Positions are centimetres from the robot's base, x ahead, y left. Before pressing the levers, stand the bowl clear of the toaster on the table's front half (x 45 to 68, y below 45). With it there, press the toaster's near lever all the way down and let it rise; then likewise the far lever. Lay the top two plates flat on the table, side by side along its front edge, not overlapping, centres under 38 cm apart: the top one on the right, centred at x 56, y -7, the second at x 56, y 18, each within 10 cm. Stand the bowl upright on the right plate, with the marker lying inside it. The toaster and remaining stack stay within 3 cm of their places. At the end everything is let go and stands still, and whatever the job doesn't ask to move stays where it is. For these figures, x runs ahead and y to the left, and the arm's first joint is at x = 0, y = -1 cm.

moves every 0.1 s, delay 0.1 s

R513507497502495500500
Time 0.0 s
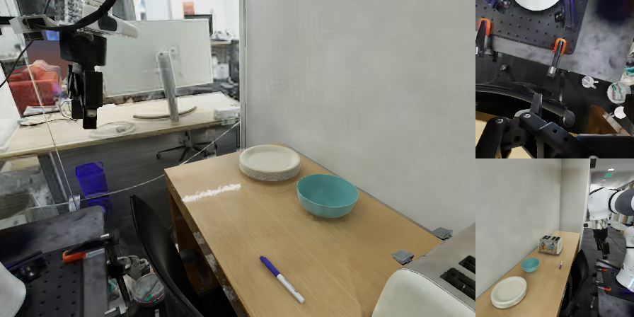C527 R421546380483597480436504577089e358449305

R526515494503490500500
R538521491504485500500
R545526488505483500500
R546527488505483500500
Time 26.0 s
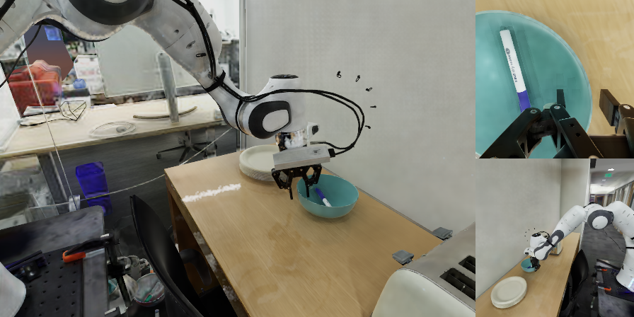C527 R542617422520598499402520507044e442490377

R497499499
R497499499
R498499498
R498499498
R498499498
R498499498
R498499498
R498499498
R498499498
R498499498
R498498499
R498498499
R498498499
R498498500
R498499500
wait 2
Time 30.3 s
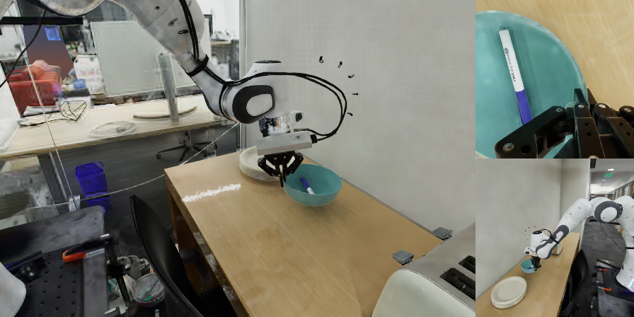C527 R529609427517599499402517505005e434480377

R470489503500502496496
R471490504501502496496
R470490505501502496496
R466489508501502496496
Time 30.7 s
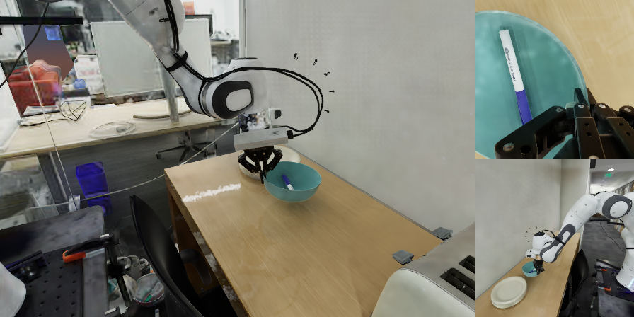C527 R515608430517599498401517504005e427474378

R475489507502502496496
R473489509502502496496
R471489509502502496496
R467490510502502496496
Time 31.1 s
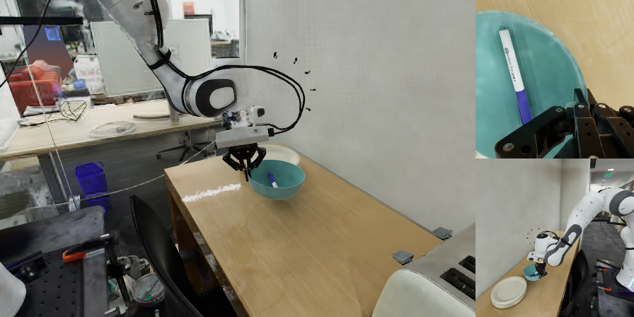C527 R504608433517599497401517504005e422471379

R476490508502502496496
R474490509502502496496
R473489510502502496496
R468489512502502496496
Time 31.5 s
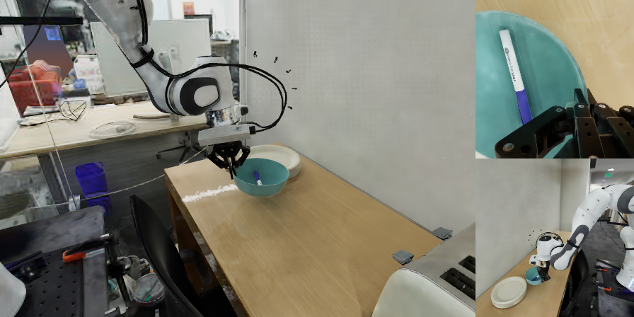C527 R493607436517599497401517504005e416468379

R476490510502502496496
R474490511503502496496
R473491511503502496496
R469491513503502496496
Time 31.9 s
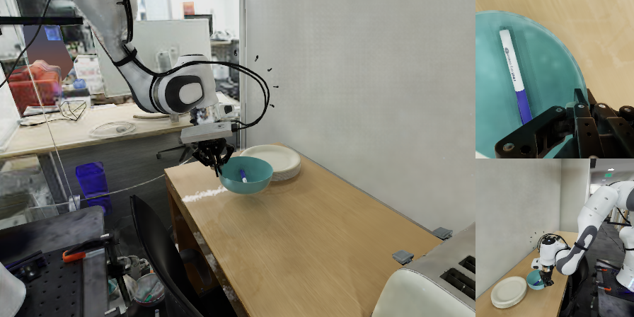C527 R481607439517598496402517504005e410465380

R478491511503502497496
R476491513503502497496
R474491513503502497496
R469492515503502496496
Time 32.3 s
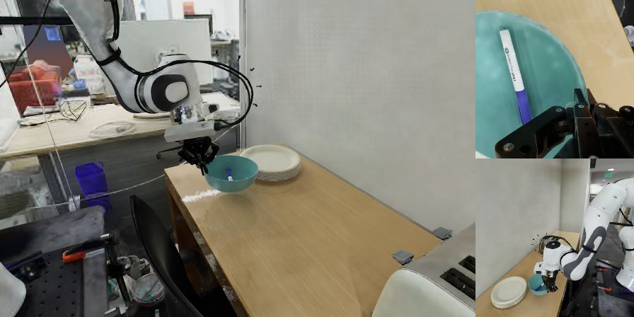C527 R470607442517599496401517504005e405464380

R477492513503502496496
R479497513503502496496
R483501512504502497496
R485504512504502497496
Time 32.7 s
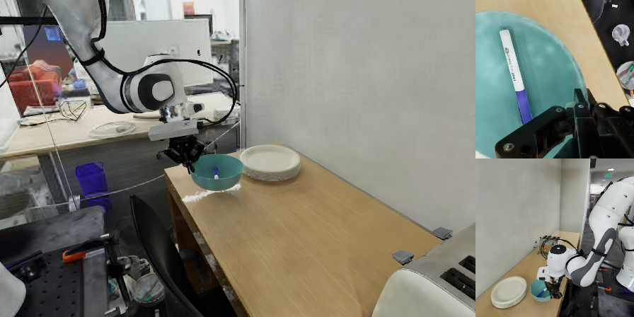C527 R459608444517598496402517503005e400463380

R490503511504502497496
R496507511503502497496
R502510511503502497496
R506512511504502497496
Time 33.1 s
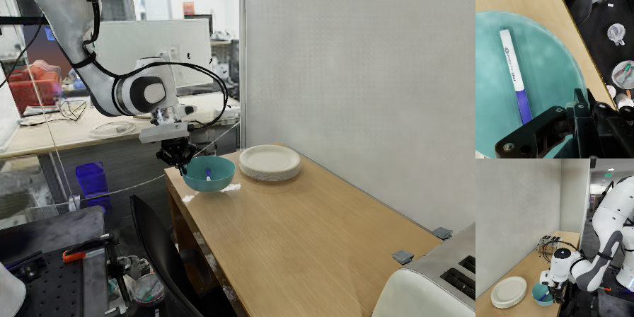C527 R454610445517598496402517503005e398463381

R508513512504502497496
R508513512504502497496
R508512512504502497496
R509512513504503498496
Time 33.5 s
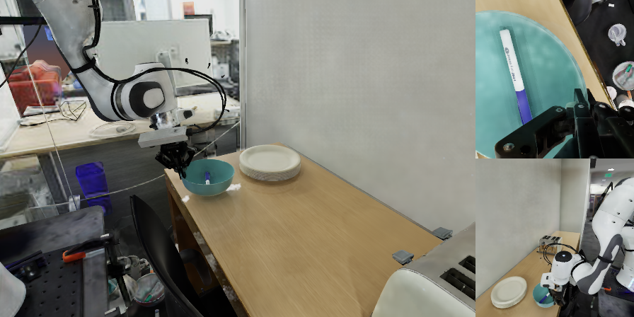C527 R453613444518598496402518503005e398464382

R509511513504503498496
R510508513504503498496
R510505514504502498496
R510503515504502498496
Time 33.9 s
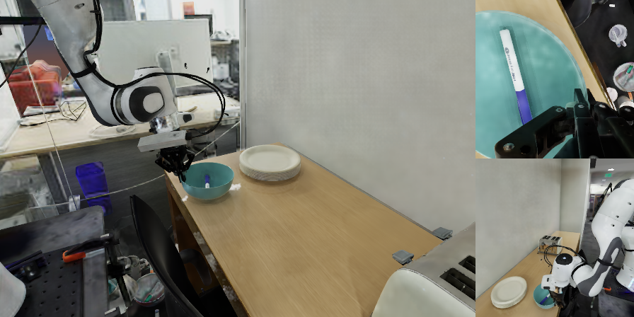C527 R453615444518598496402519503005e398466384

R510502515504502498496
R510502515504502498496
R510502515504502498496
R509503513503502499496
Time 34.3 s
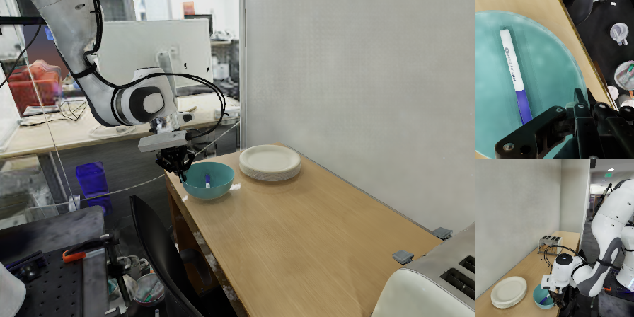C527 R453615445519598497402519504005e398466384

R507503509
R504502505
R501501502
hold
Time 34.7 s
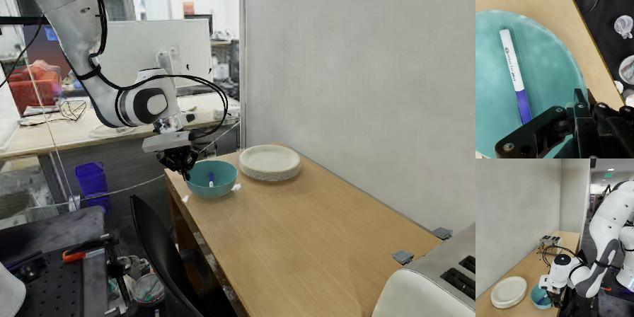C527 R456616448520598499402520506005e399468385

R498500499
R498500499
R498500499
R498500499
R498500499
R498500499
R498500499
R498500499
R498500499
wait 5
R499500498500500500534
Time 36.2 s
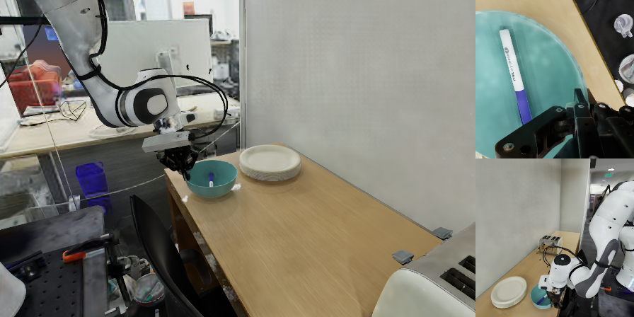C527 R456616448520598499402520506005e399468385

R499500498500500500534
R499500498500500500532
R502499499500500499522
R503498499500500499513
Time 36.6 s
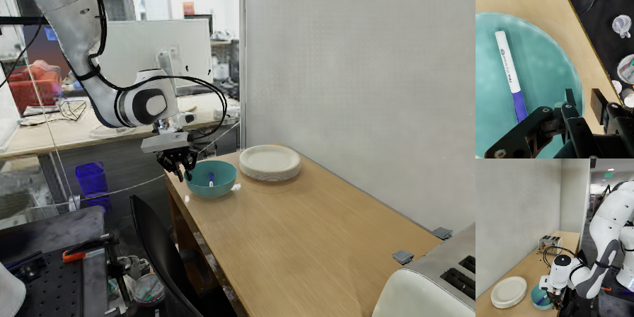C527 R455617448519598499402519506031e399468385

R504498500
R504498500
R504498500
R503498500
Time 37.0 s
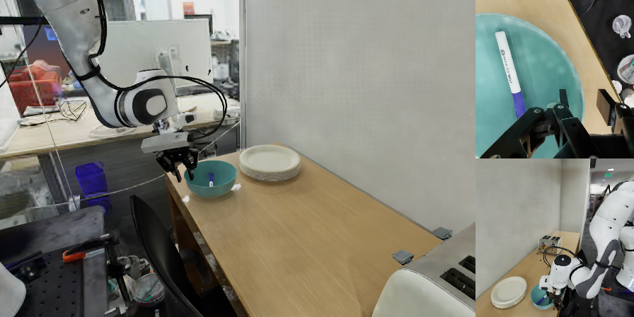C527 R455617448519598499402519506039e399468385

R502498500
hold
hold
hold
